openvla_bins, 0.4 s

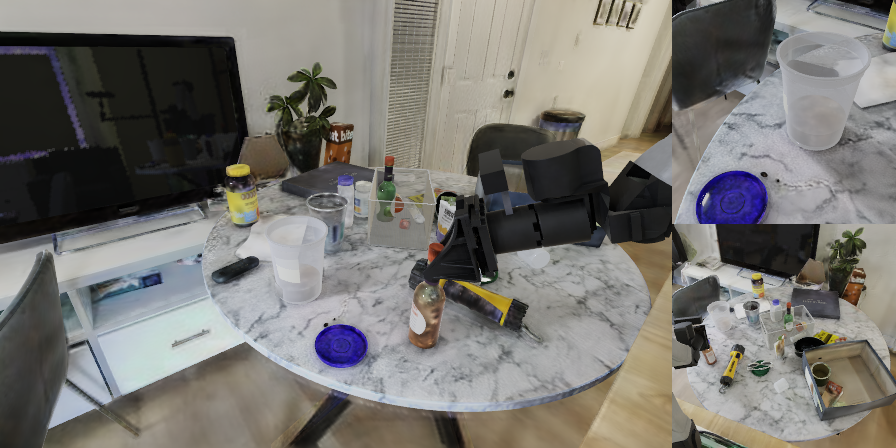R 144 69 502, -87 20 45, 34 -44 83, 21. Camera 433, 0 -89 -46

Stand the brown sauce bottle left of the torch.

127 127 128 128 128 129 192
